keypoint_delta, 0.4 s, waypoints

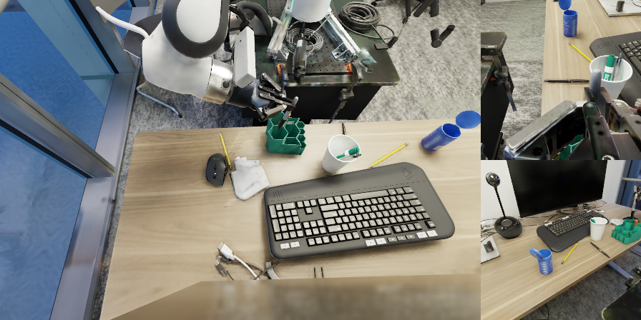R 126 443 375, 92 40 1, 1 1 -100, 10. Camera 651, 0 90 44, 100 -1 0

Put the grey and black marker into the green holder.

R496573497499501490499501510
